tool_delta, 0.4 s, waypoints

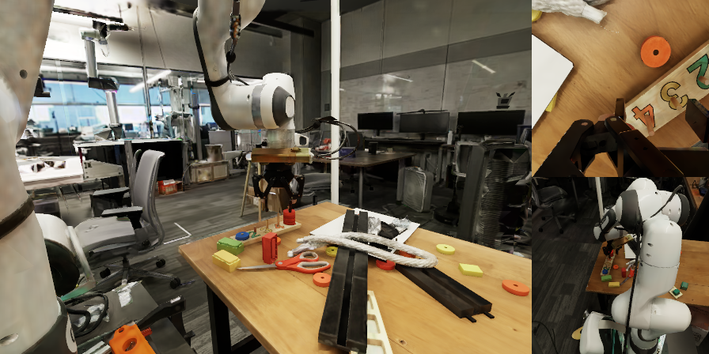R 29 237 688, -1 100 -1, -99 -1 10, 56. Camera 319, -1 21 98, 100 3 0

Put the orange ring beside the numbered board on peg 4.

R538511515501499458501
